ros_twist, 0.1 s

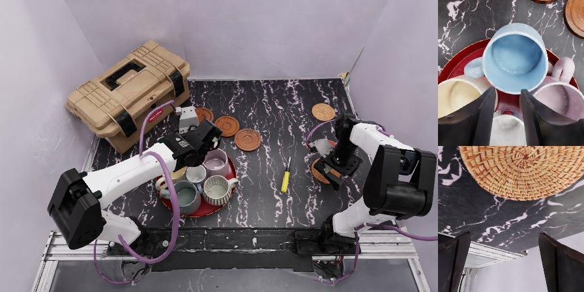R 204 -391 52, -11 -8 -99, 64 -77 -1, 77. L 290 134 150, 73 20 -65, 26 -97 0, 28. Camera -126 22 852, 51 2 -86, 0 -100 -3

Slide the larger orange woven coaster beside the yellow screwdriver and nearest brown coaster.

right_twist: {linear: {x: 0.033, y: 0.008, z: -0.024}, angular: {x: 0.02, y: 0.03, z: 0.04}}
right_gripper: {position: 0.078}
left_twist: {linear: {x: 0.000, y: 0.000, z: 0.000}, angular: {x: 0.00, y: 0.00, z: 0.00}}
left_gripper: {position: 0.027}
